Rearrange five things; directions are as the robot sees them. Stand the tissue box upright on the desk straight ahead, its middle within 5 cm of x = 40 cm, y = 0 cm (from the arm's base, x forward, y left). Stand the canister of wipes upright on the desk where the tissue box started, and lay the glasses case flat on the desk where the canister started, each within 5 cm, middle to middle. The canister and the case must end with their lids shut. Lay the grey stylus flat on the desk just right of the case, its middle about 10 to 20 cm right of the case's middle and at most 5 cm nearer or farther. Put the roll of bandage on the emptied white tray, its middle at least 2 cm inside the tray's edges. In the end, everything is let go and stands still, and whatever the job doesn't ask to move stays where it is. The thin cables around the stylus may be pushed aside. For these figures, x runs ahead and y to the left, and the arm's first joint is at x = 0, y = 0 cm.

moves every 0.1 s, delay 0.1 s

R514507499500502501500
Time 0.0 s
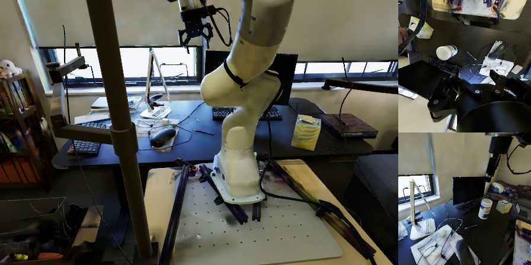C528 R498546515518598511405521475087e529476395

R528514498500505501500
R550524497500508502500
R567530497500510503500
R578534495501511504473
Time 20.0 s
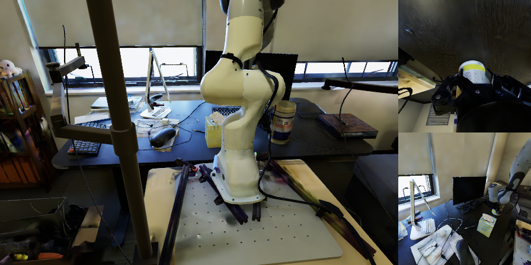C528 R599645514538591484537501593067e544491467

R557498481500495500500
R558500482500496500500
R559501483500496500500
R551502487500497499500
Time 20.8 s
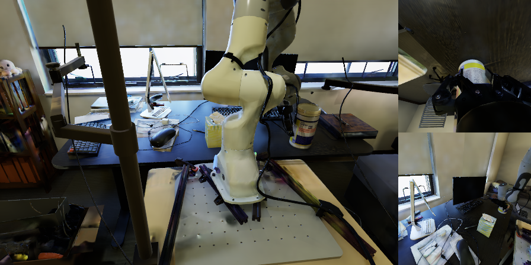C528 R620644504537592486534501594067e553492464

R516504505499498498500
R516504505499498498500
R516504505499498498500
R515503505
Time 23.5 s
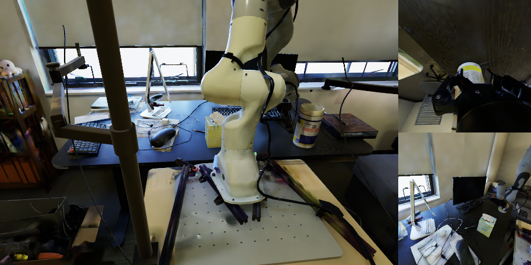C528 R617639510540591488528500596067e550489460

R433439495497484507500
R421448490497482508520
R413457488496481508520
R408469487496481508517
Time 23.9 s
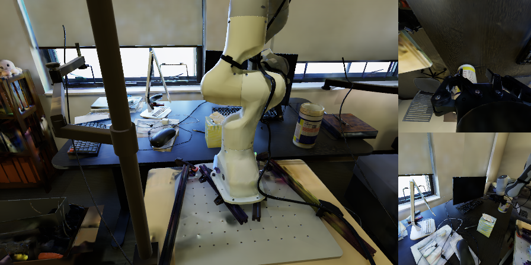C528 R594622511536593494508504600083e542478441

R407476488496480508508
R408482489496480508500
R410485489496480508500
R411488490496481507500
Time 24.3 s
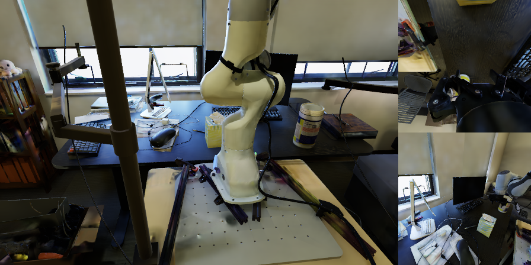C528 R569617510531595498488506599087e536474429

R412490491496481507500
R412492492496480507500
R413494493496480507500
R413497493496480507500
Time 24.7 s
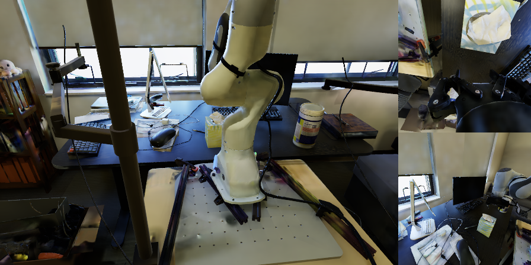C528 R541615509525597502466507594087e533473421

R413498494495481507500
R413501494495481507500
R413502496495481506500
R413504499495480506500
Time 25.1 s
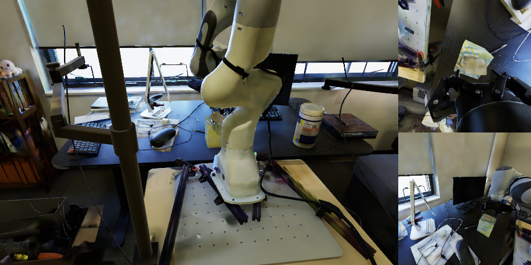C528 R515615507517598504447506584087e531473420

R412506502495480506500
R410510504495480506500
R408514505495480506500
R406519506494481507500
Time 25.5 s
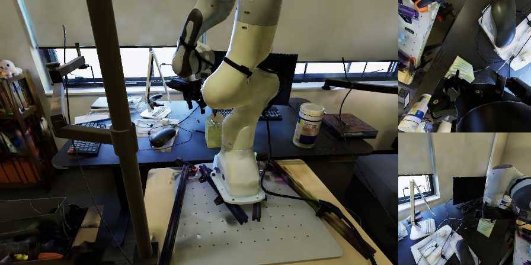C528 R489615505511599505429505570087e527474424

R405522507494481507500
R409526507494482507500
R413529507495482507500
R431531507495486505500
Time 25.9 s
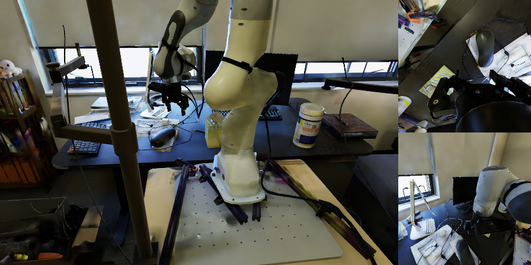C528 R464618505505600504416502554087e518476433

R447531507495490504500
R466524507496495503500
R477517507497498503500
R484511505497500503500
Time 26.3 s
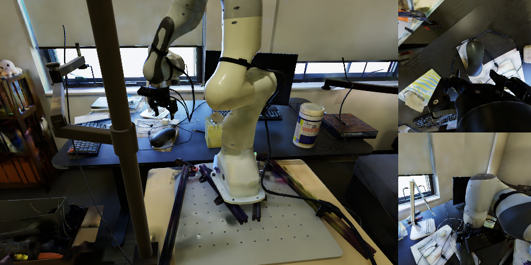C528 R454624506503600502411502546087e512479441

R487508504498501503500
R488506503498501502500
R488507502498501502500
R490507502
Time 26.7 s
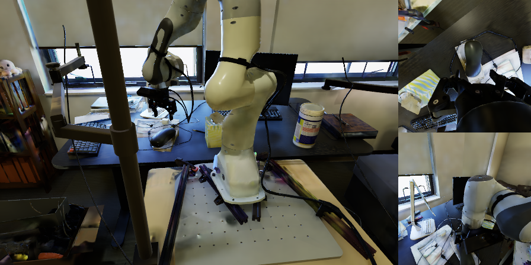C528 R453625506502600502411501546087e511480442

R493506502
R497504502
R500502502
R501499501
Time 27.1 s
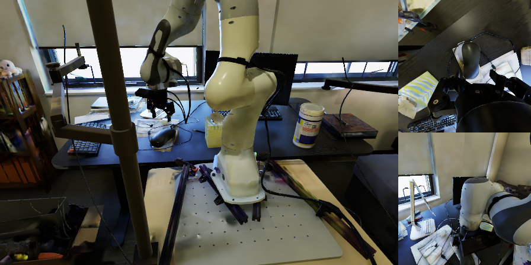C528 R451627507501600500411501546087e510481444

R501498500
R501498499
R501498499
R501498499
R501498499
R501498499
R502498499
R502498499
R502498499
R502498499
R502498499
R502499498
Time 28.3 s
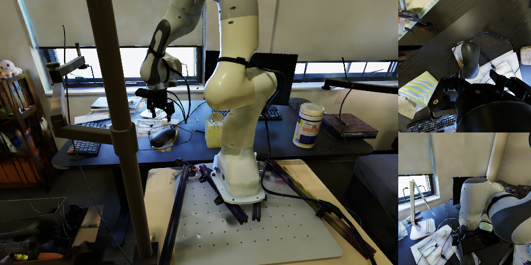C528 R451626507500600500411500546087e510481444

R502500498
R502500498
R502500498
R502500499
hold
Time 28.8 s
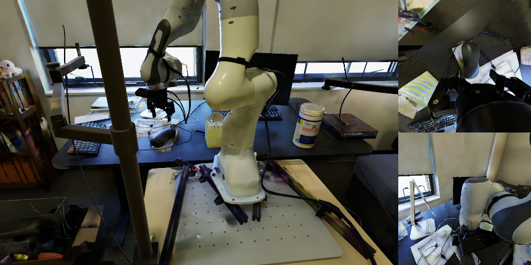C528 R451626507501600500411500546087e510481444

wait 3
R499513499500499500500
R499526499500498500500
R498543499500496500500
R497558500500495500500
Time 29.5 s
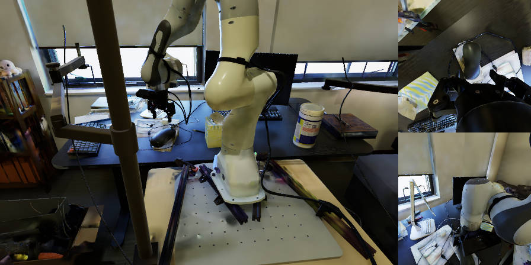C528 R452629505501600500411500546087e508482446

R496559502500495500500
R496554504500496500500
R496546506
R494539509
